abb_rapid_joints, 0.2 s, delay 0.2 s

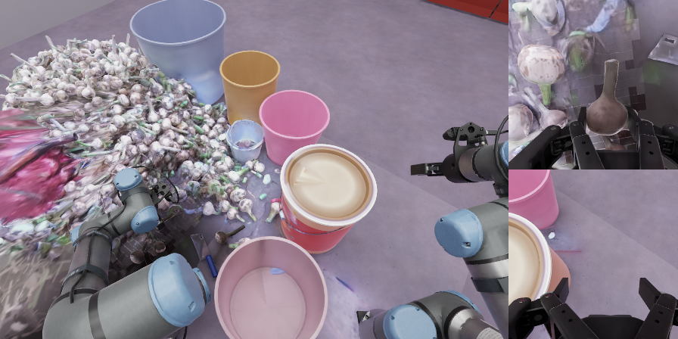R joints -72 -54 -111 -76 82 14, 375 -440 436, 50 0 -87, 2 -100 1, 87. L joints -58 -77 -138 -55 90 76, 343 440 98, 0 0 -100, -71 -71 0, 52. Camera -84 38 1083, 57 3 -82, 4 -100 -1
T_ROB_R: MoveAbsJ [-72.4,-53.7,-111.3,-76.3,81.6,13.8], vmax, fine, tool0;
T_ROB_R: g_MoveTo 87.3;
T_ROB_L: MoveAbsJ [-58.1,-76.7,-138.2,-55.1,89.9,76.4], vmax, fine, tool0;
T_ROB_L: g_MoveTo 51.6;

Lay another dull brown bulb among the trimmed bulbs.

T_ROB_L: MoveAbsJ [-74.7,-92.2,-127.1,-50.6,89.9,42.6], vmax, fine, tool0;
T_ROB_L: g_MoveTo 11.7;
